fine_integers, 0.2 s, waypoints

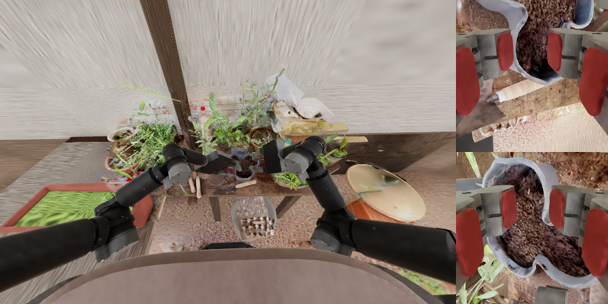R 560 -183 84, 50 21 -84, -85 -6 -52, 40. L 512 -60 84, 33 -56 -76, -2 -81 59, 41. Base. Camera 79 0 703, 68 -2 -73, -3 -100 0
56044,-18330,8410,-19465,17320,-3234,3965,51243,-6000,8407,24755,1145,4323,4095,0,0,0

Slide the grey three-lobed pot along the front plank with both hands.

56253,-17997,6286,-19481,17317,-3160,4530,51544,-5976,6327,24755,1145,4323,4443,-8,14,5
